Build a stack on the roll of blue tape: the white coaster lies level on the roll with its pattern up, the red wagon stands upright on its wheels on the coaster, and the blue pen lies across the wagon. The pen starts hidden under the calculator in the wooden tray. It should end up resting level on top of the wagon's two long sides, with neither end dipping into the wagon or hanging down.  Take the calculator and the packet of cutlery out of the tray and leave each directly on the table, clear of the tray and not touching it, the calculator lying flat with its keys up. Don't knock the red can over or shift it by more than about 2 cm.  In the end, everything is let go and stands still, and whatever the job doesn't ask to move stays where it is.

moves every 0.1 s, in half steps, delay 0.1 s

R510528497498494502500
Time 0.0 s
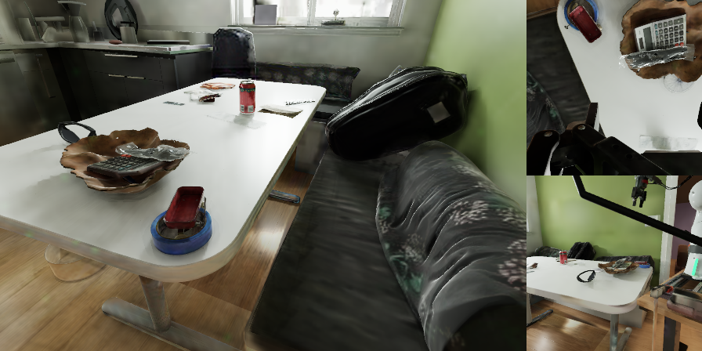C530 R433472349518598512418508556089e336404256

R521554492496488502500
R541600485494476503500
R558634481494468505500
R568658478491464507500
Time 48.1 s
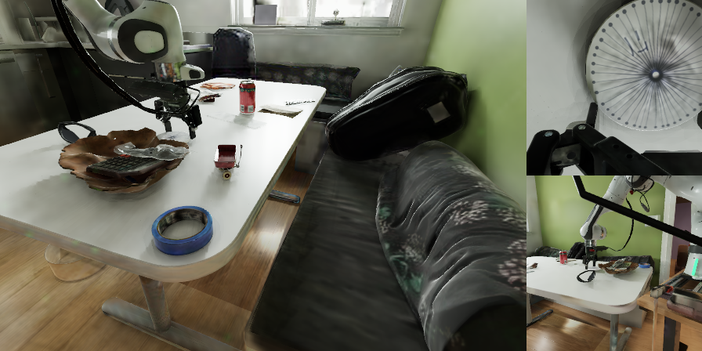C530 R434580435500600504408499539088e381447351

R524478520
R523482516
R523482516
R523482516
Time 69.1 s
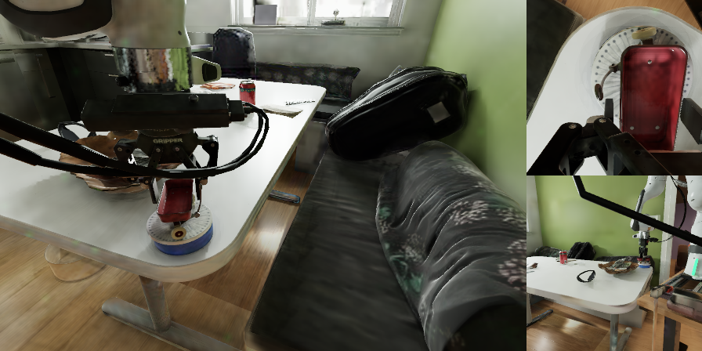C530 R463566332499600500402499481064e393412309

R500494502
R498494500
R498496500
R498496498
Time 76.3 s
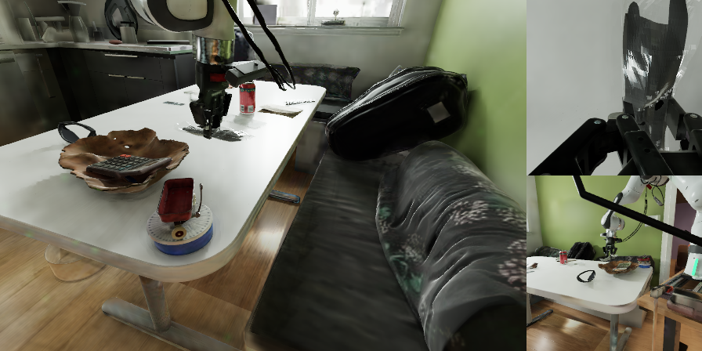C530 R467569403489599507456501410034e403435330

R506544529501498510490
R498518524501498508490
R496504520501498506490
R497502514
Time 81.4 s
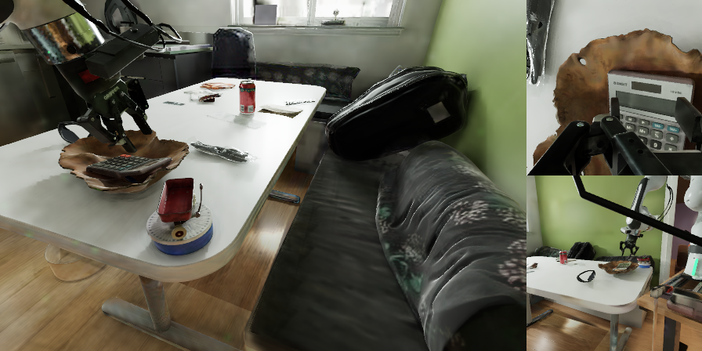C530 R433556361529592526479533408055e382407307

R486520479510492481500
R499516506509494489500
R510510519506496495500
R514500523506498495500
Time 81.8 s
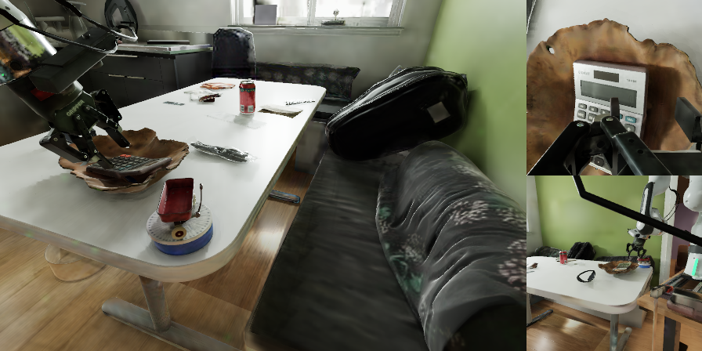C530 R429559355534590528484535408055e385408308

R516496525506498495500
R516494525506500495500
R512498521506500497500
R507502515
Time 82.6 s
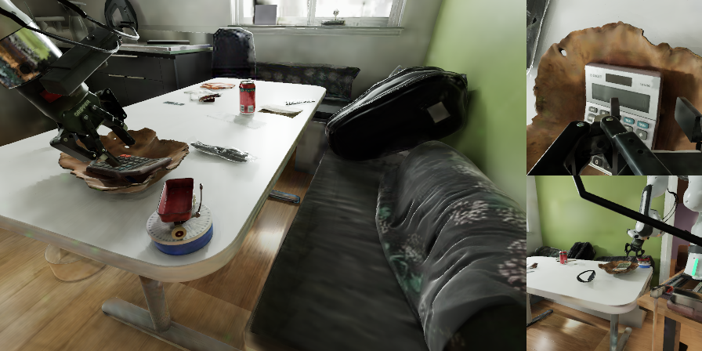C530 R431559359536588531486538409055e387410310

R500498496
R500498498
hold
hold
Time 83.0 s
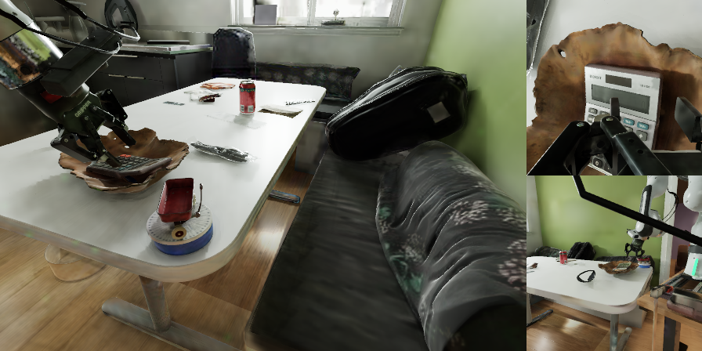C530 R431559358536588531485538409055e388410310

hold
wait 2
R504512504498500500506
R511528509498500500506
R519546516498500500505
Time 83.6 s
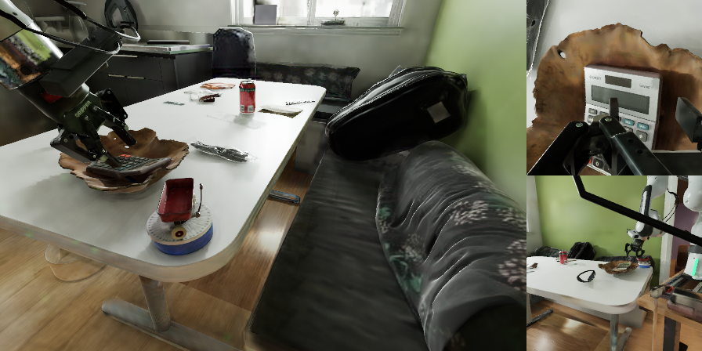C530 R432559358536588531484538409061e389411311

R522560522496498498500
R520558524
R514550523
R508538521
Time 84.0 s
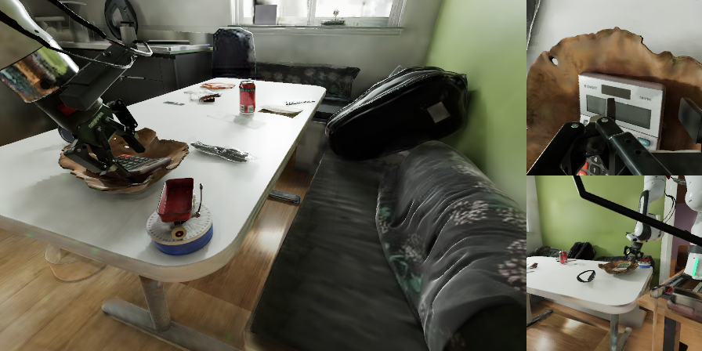C530 R435566360535589529485536408061e391415317

R509530517
R507522513
R505514508
R501510506
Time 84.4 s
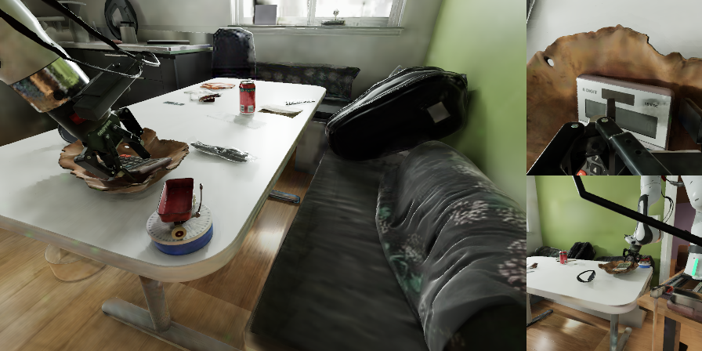C530 R436569361535589529485536408061e390418322

R499508506
R499506506
R499506506
R499506506
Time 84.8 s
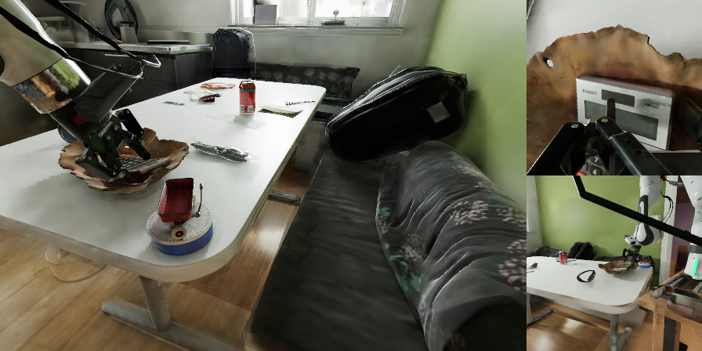C530 R436569362535589529485536408061e389419324

R502504504
R502502504e508502499
Re508500495
Re509500493
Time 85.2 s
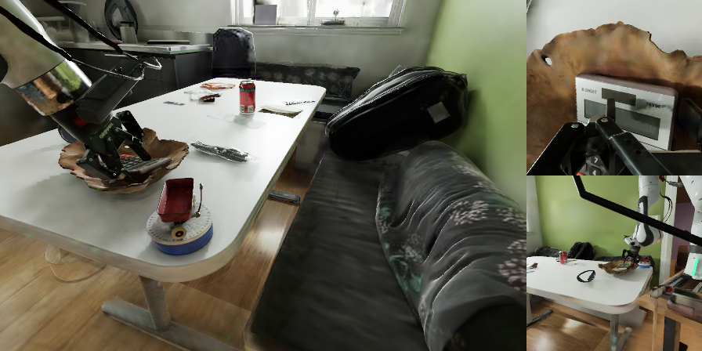C530 R435570362535589528485535408061e389419325

R502496500e509498491
R502496500e509498491
R502496502e509498491
Re509498491
hold
R502498502500500500460
R502500502500500500460
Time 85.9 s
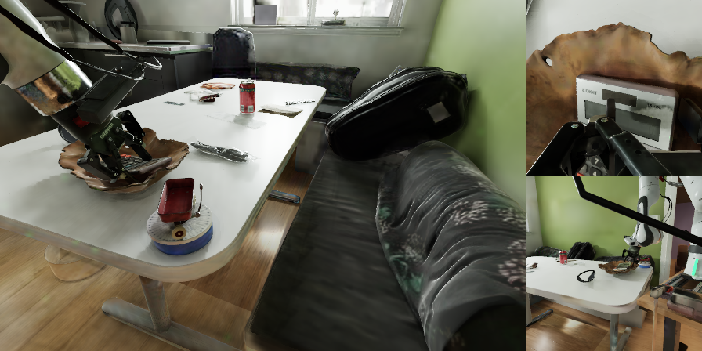C530 R436570362536589529485536408059e389419325

R500496500500500500460
R498494498500500500460
R495490494500500500460
R489488489498500502463
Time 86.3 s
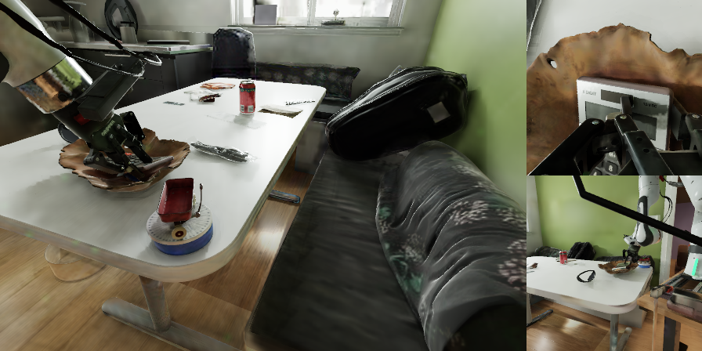C530 R437568363537588530486538408035e388419324

R485482487496500502465
R481476486496500504467
R479466488494500503469
R475462488492500505473
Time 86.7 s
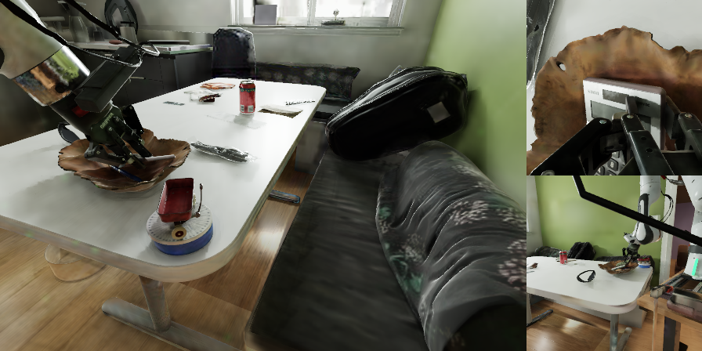C530 R437565365538587532486540409026e387416322

R474452494490500505476
R474440502489500507479
R477440506489500507482
R479444506489498509484
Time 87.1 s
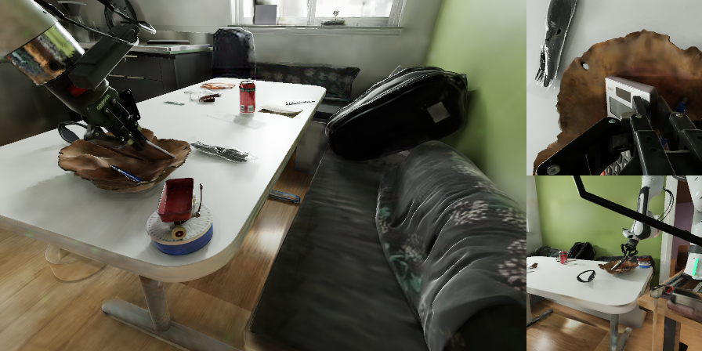C530 R436555369539586533486541410011e380410317

R480442496489498509489
R483436492489498507491
R483450492493498507491
R474470500495496510491
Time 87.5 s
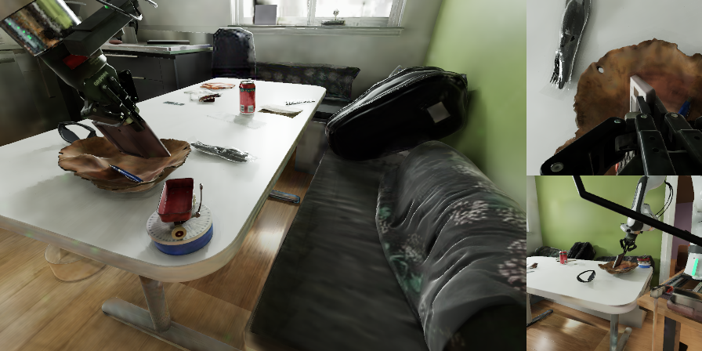C530 R437546370541586530485538409009e372405310

R474490496497496512491
R481502488495496510491
R483506487495498510491
R481506486493498509491
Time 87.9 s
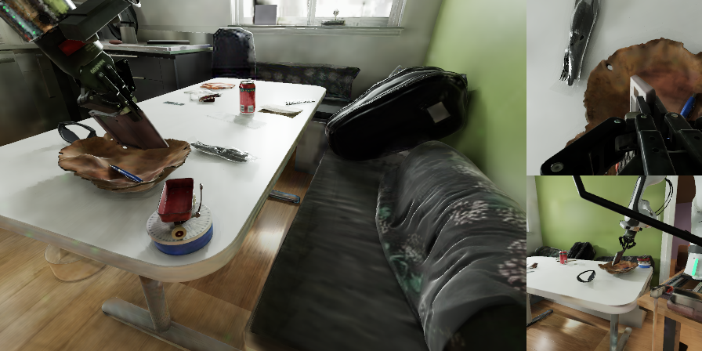C530 R436544371539587530485538409009e370404307

R483502489495496508491
R484498495497496506491
R490498499
R494500497
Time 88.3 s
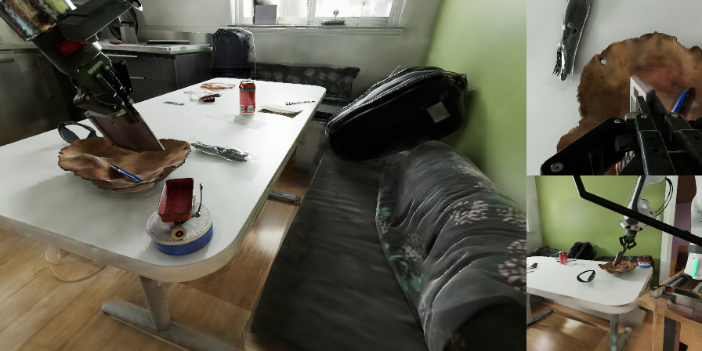C530 R434545370536589529485536408009e369403306

R496502496
R498502496
hold
hold
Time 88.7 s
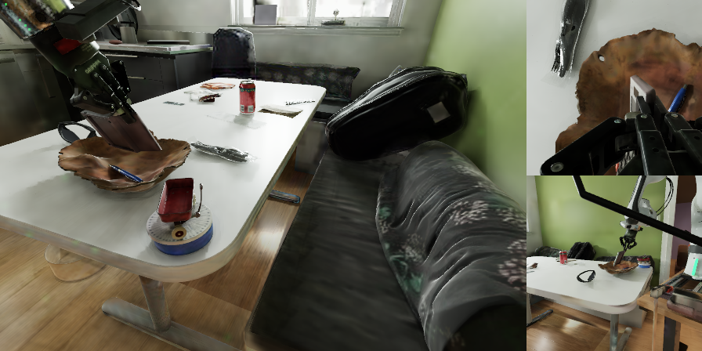C530 R433545369536589529485536408009e369403305

hold
hold
R502492502499500508491
R500486504499498516491
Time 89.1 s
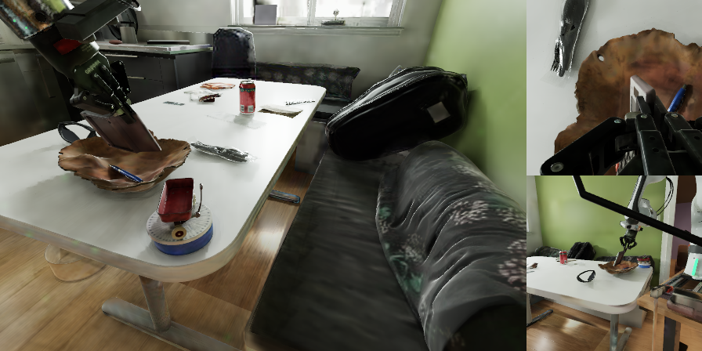C530 R433545369535589529486535408009e369402303

R486450523502498526491
R476414544505498533491
R454400564501506530491
R435400575496512526491
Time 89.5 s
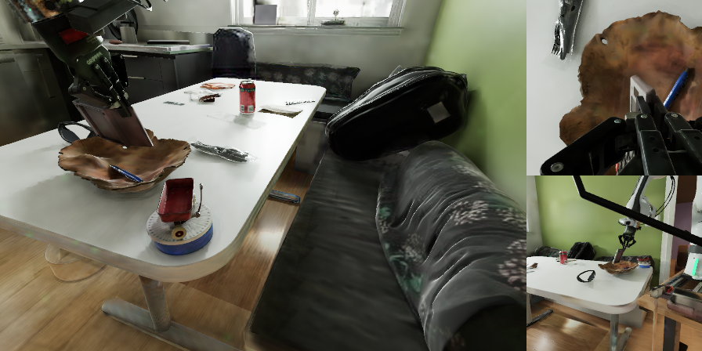C530 R429538373520593529483533407009e366400295

R411422581491518515491
R397450584485522509491
R387476577482526500491
R383490572480530494491
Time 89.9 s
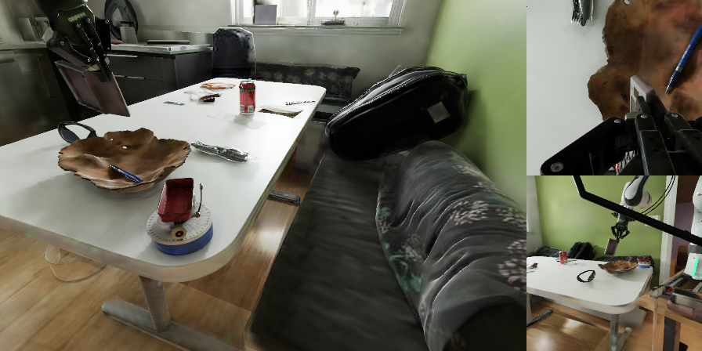C530 R414527384517596522476526406009e358398288

R382500562485532485491
R379504556490534479491
R376512546498534474491
R370518537505534470491
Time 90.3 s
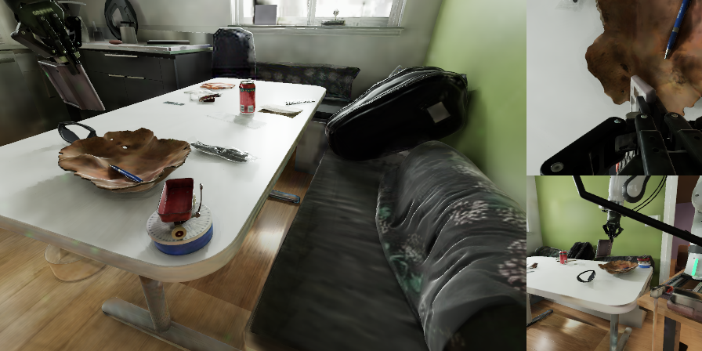C530 R395527391530595512466522408009e353398289

R373526527515530467491
R374530521521526466491
R381538512529520468491
R385542506535516471491
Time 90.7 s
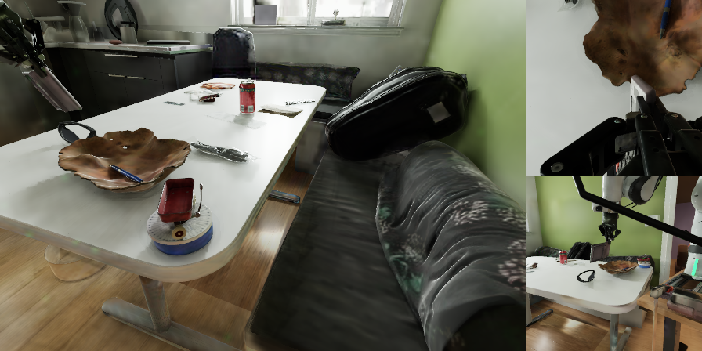C530 R377529391551585514463537415009e349399291

R392550499538510477491
R396556491542506481491
R401564486543500486491
R403570482545494490491
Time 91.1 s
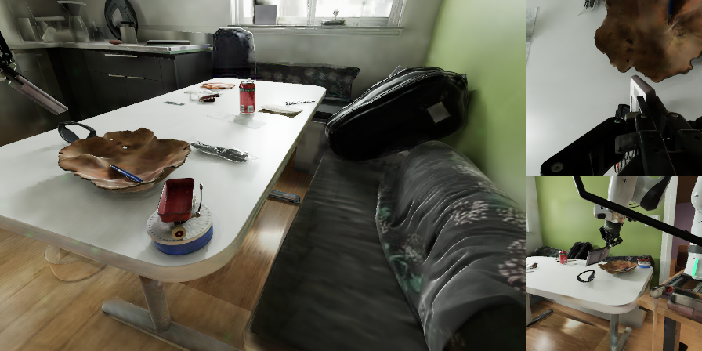C530 R366534389566569529470559425009e348400297

R407580480545490494491
R414590479544486500491
R423600481538486505491e552554643
R433608484531486511491e545568650
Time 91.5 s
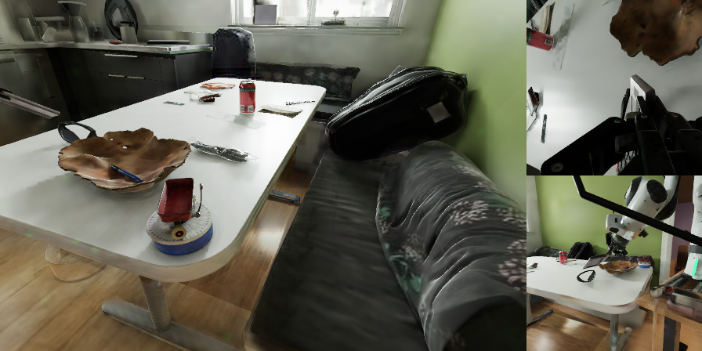C530 R358542387568553550483578440009e353404309

R447610489519492514491
R461612491509496513491
R468602493501502512491
R468592497499504512491
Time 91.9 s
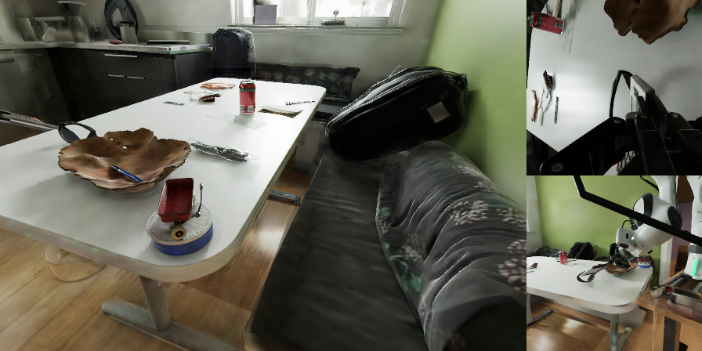C530 R356552385565549558486583446009e357410323

R466578499497504512491
R466566499497504512491
R468556497499504512491
R470550497499502510491
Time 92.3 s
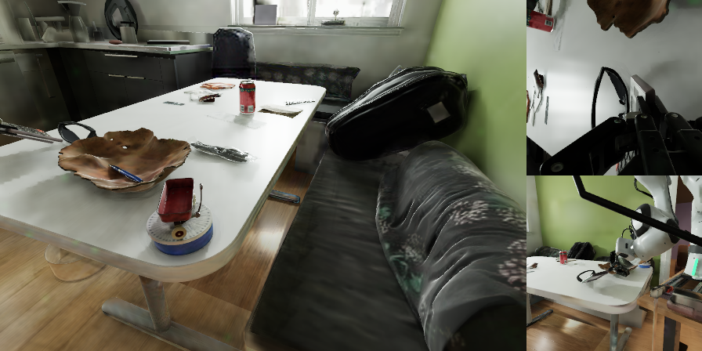C530 R355560386565550558485583446009e359417333

R470542495499502510491
R470536493499502510491
R467538491499502510527
R465542487499502510527
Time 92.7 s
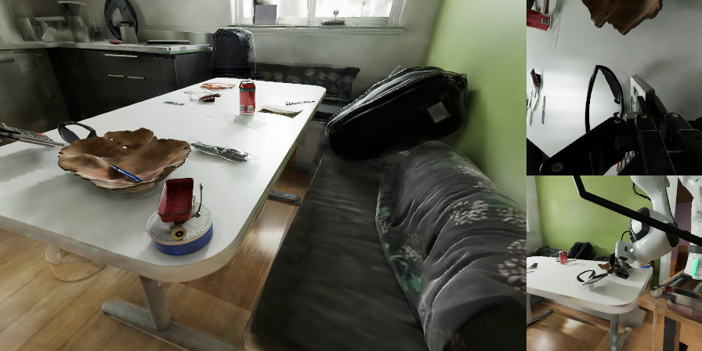C530 R355562386565550558485583446009e360420335

R463546485499504510526
R463552483497504510516
R463554483497504510506
R465556483497504510500
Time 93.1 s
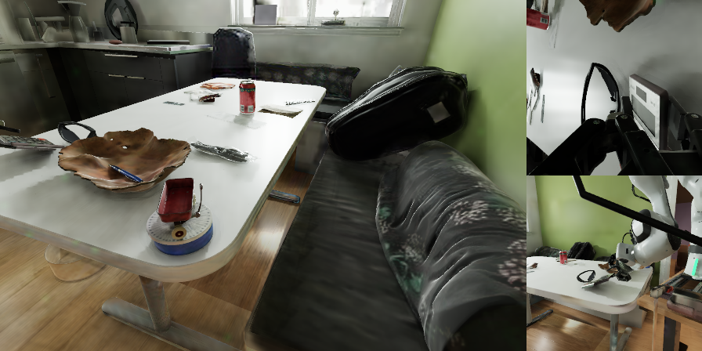C530 R354564385565549558485583446036e359422338

R467556485497502510500
R467556485497502510500
R469550485497504510500
R471542487497504510500
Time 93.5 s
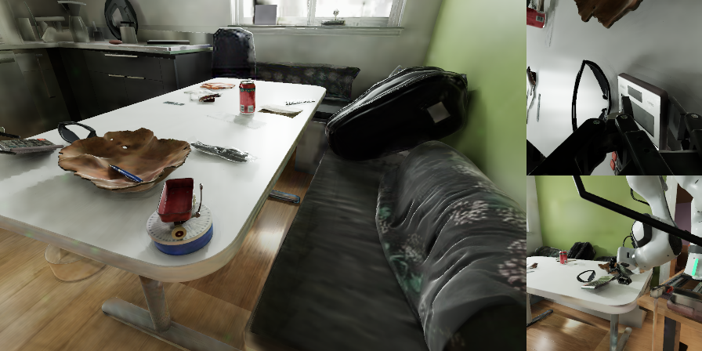C530 R353568384564550558485583446036e359425340

R471536489497504510500
R473532490499502510500
R473530490499502508500
R473530488497502508500
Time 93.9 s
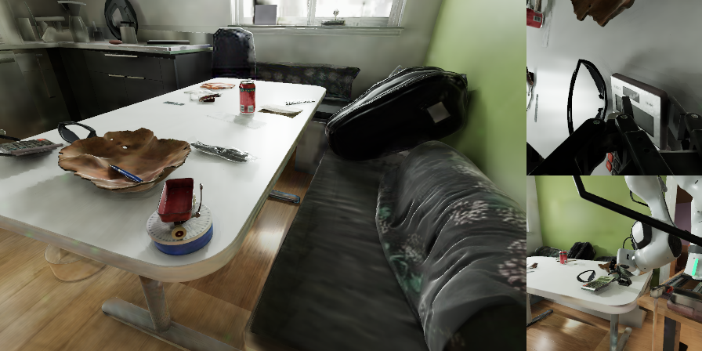C530 R352569384564550558484583446036e359426342

R477526490497502508500
R485518493497502506500
R492510495
hold
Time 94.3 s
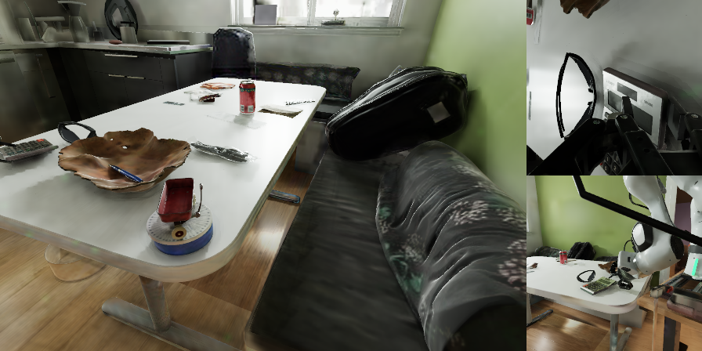C530 R350573383563553557481582445036e359428344

hold
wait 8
R493496489
R486494479
R478492470
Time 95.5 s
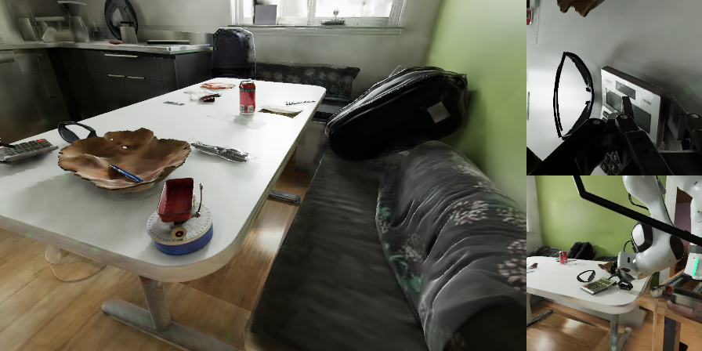C530 R349573383563553557481581445035e359429344

R473490466
R478466472
R484442479
R505418488500502498500
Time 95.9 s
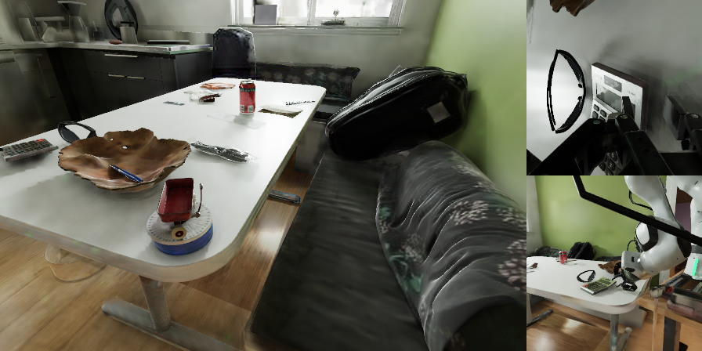C530 R345571378563555555479580444035e358426341

R525404494496506498500
R561408495478518500500
R591416496462528501500
R607432497449532506493
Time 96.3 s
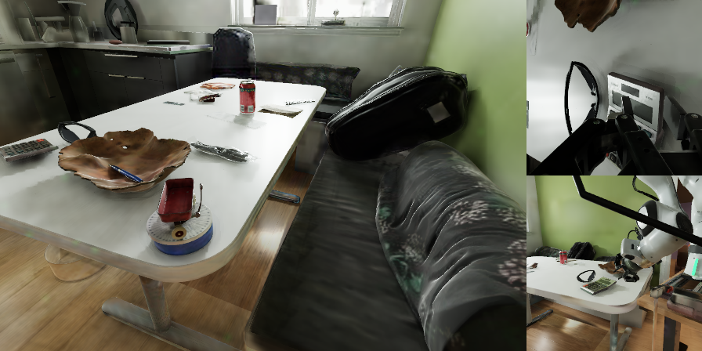C530 R349560376567560544472575440035e359416330

R611446497443530511493
R609464497442524519495
R604474499441518527500
R604486499445512537500
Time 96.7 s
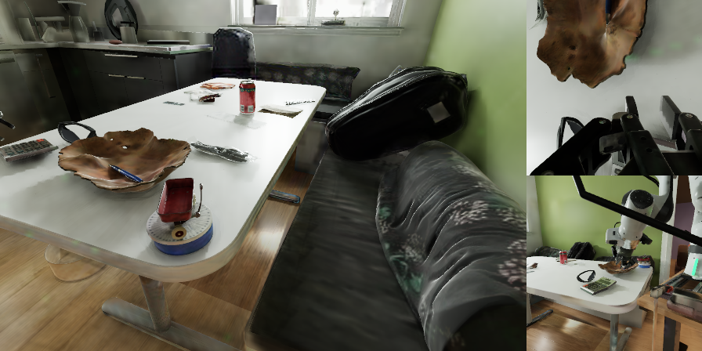C530 R365555374566574512456552427028e362406316

R607492497446508544500
R615498498455502552500
R619504496463498561500
R631510495476494566500
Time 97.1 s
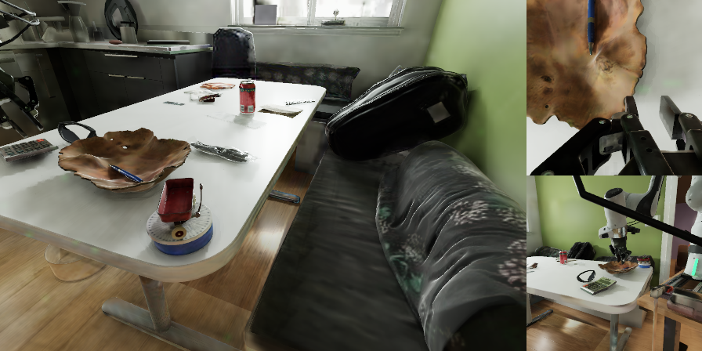C530 R381554373545588487442518421028e367404309

R635514493486490567500
R599512494496490550500e549506490
R605518493508488547500e557508489
R611524493518488550500
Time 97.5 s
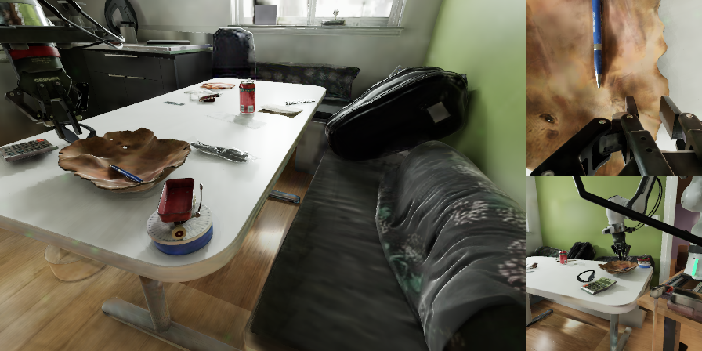C530 R399555371521597484441499420028e373404305

R621528490525488542500
R630532487527490532500
R587530493520492520500
R538526501511494513500
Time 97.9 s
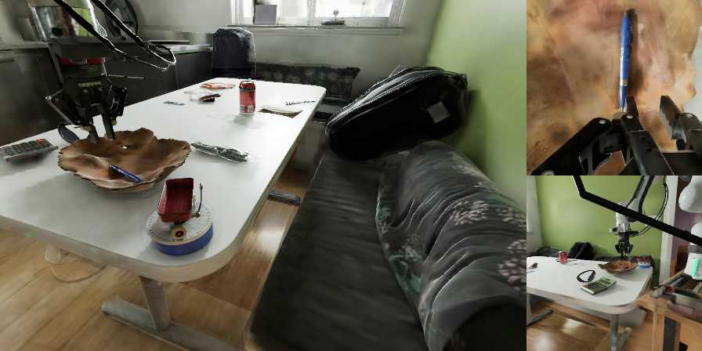C530 R418556369504600496443499418028e381405302

R503518510505494510500
R489512513501494506500
R491508511501494506500
R493508509500494504500
